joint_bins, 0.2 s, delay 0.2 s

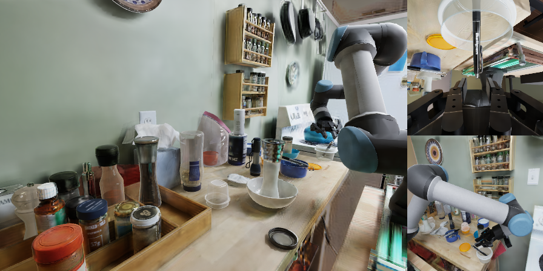R joints -244 -49 74 -53 -93 -2, 311 -366 130, -44 77 -47, -87 -50 0, 30. Camera 95 736 311, 67 -72 -19, -73 -69 1

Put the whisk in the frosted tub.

140 82 184 78 128 110 89
